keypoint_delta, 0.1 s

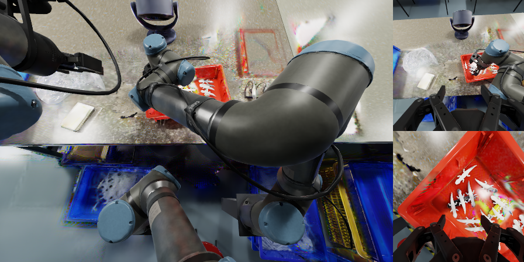R -136 676 449, 0 100 0, 59 0 81, 88. L -297 325 303, 1 86 50, 100 1 -4, 88. Camera 753, 0 93 37, 100 0 0

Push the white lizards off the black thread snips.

R481513498517499489483500509
